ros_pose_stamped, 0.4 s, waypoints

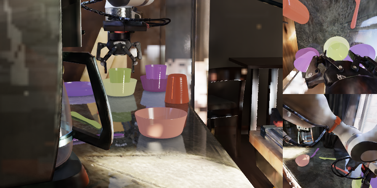R 524 -396 72, 0 2 -100, 99 15 0, 89. Camera 479 1007 271, -2 -98 -19, -100 2 0
pose: {position: {x: 0.5238, y: -0.3959, z: 0.0721}, orientation: {x: -0.651, y: -0.759, z: -0.005, w: 0.007}}
gripper: {position: 0.0888}

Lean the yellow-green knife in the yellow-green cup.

pose: {position: {x: 0.5251, y: -0.3952, z: 0.0919}, orientation: {x: -0.650, y: -0.760, z: -0.004, w: 0.009}}
